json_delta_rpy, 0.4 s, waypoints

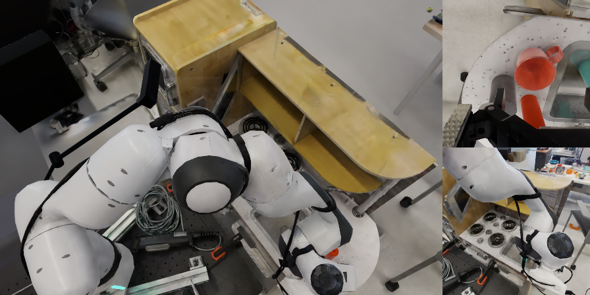R 514 -321 92, 25 6 -97, -16 99 2, 86. Camera 181 -303 1152, 27 42 -86, 84 -54 0

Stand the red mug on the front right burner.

{"arm": {"position": {"x": 14.0, "y": -0.9, "z": -63.6}, "rotation": {"roll": -0.8, "pitch": -0.1, "yaw": -0.2}}}
